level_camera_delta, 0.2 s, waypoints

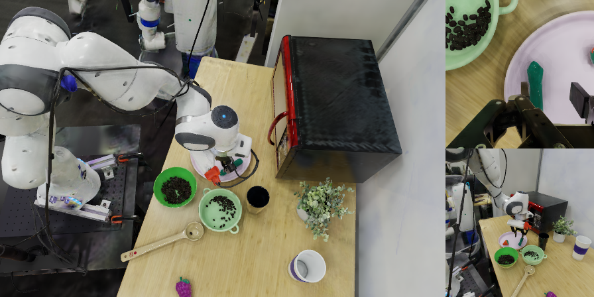R 3 959 434, -2 100 6, -53 -6 84, 50. Camera 1056, 0 89 46, 100 -1 0

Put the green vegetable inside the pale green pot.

R517505509496498500499
